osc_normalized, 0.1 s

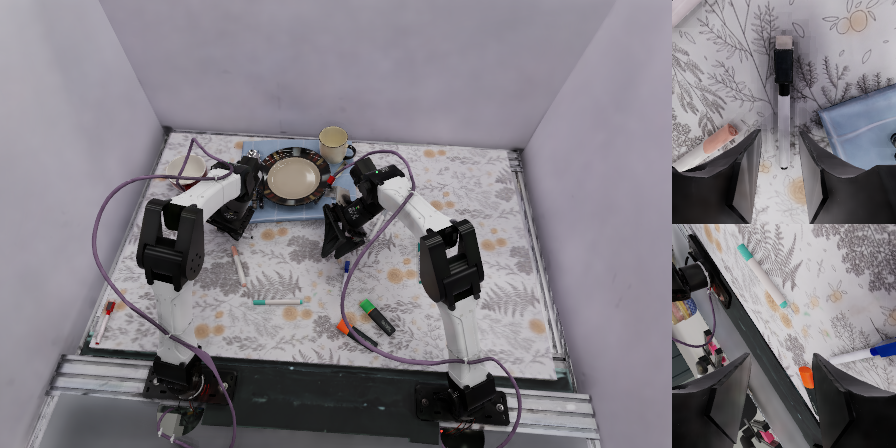R 309 10 101, -31 69 -66, 36 -56 -75, 48. L 392 272 23, 5 42 -91, 98 -20 -4, 30. Camera -132 -20 943, 53 2 -85, 7 -100 1

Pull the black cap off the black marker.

[0.000, 0.000, 0.000, 0.000, 0.000, 0.000, -0.08, 0.000, 0.000, 0.000, 0.000, 0.000, 0.000, 0.35]
